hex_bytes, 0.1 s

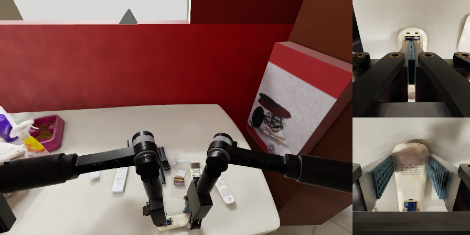R 43 711 253, -18 98 -4, 17 -1 -99, 43. L -52 688 235, 5 100 0, -17 1 99, 0. Base. Camera 730, 0 64 77, 100 0 0

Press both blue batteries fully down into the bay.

800800800800800800FFF7F9805807800800800FFF800800800
